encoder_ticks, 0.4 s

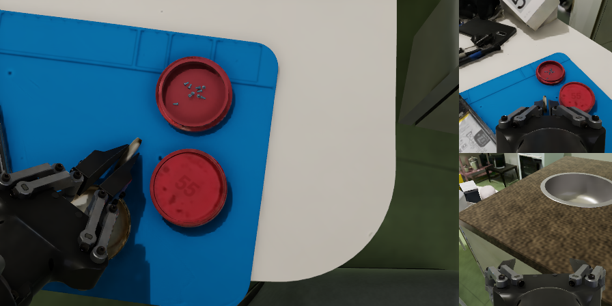R joints -132 50 110 123 51 -36 -55, 296 -441 236, 74 32 -59, 40 -92 0, 90. L joints 135 -43 -61 -130 -31 16 19, 255 270 11, 57 -42 -70, -59 -81 0, 9. Camera 167 188 715, 13 1 -99, 2 -100 -1
547,2620,3297,3446,2628,1641,1421,90,3585,1559,1353,566,1698,2231,2269,9

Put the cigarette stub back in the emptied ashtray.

547,2620,3297,3446,2628,1641,1421,90,3594,1554,1338,558,1696,2240,2272,1
